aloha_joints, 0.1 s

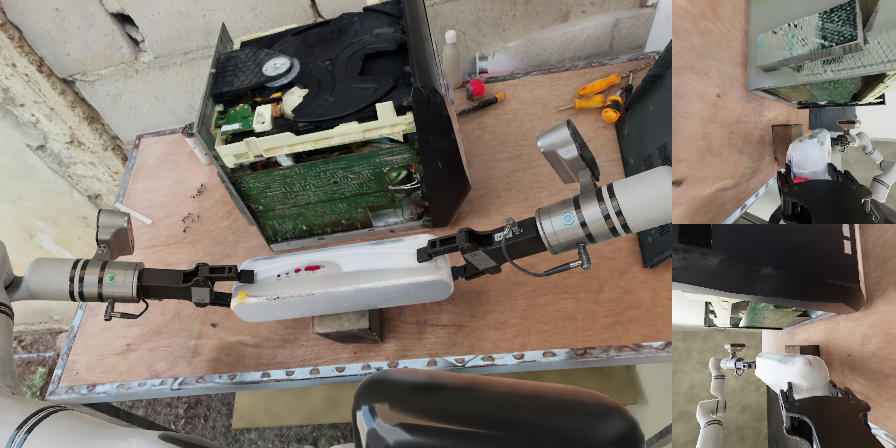R joints -83 -54 -16 -86 39 -53 145, 316 51 127, -7 89 -46, 7 -45 -89, 61. L joints -11 -48 102 44 28 110 -163, 269 329 128, 20 -87 -44, 8 -44 90, 62. Camera 1 4 689, 54 29 -79, 16 -96 -24
[-0.184, -0.836, 1.775, 0.762, 0.489, 1.915, -2.847, 0.99, -1.442, -0.951, -0.284, -1.510, 0.680, -0.922, 2.526, 0.98]

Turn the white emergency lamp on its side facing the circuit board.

[-0.254, -0.865, 1.809, 0.693, 0.503, 1.966, -2.880, 0.82, -1.435, -1.000, -0.294, -1.442, 0.676, -0.991, 2.603, 0.80]
